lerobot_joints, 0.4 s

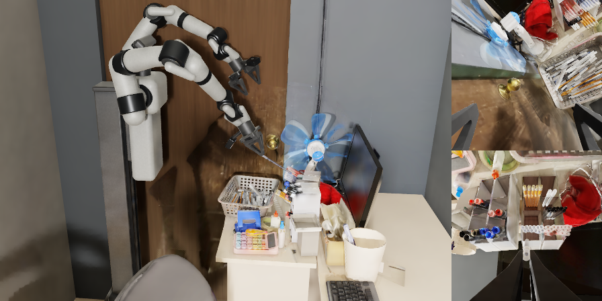R joints -106 28 -112 -103 -27 6 -43, 450 -63 285, 53 -10 -84, 18 98 0, 6. L joints -151 34 -126 -100 120 37 -6, 399 144 492, 56 -1 -83, -52 -78 -34, 89. Camera 497 -1751 909, -10 93 -34, 99 11 0
{"right_j1.pos": -106.4, "right_j2.pos": 28.3, "right_j3.pos": -111.6, "right_j4.pos": -103.4, "right_j5.pos": -26.5, "right_j6.pos": 6.3, "right_j7.pos": -43.0, "right_grip.pos": 7, "left_j1.pos": -151.2, "left_j2.pos": 34.3, "left_j3.pos": -126.2, "left_j4.pos": -99.6, "left_j5.pos": 120.4, "left_j6.pos": 36.7, "left_j7.pos": -6.3, "left_grip.pos": 99}

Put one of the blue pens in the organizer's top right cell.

{"right_j1.pos": -104.8, "right_j2.pos": 27.2, "right_j3.pos": -111.1, "right_j4.pos": -100.9, "right_j5.pos": -27.1, "right_j6.pos": 5.2, "right_j7.pos": -42.2, "right_grip.pos": 4, "left_j1.pos": -151.2, "left_j2.pos": 34.3, "left_j3.pos": -126.2, "left_j4.pos": -99.6, "left_j5.pos": 120.4, "left_j6.pos": 36.7, "left_j7.pos": -6.3, "left_grip.pos": 99}
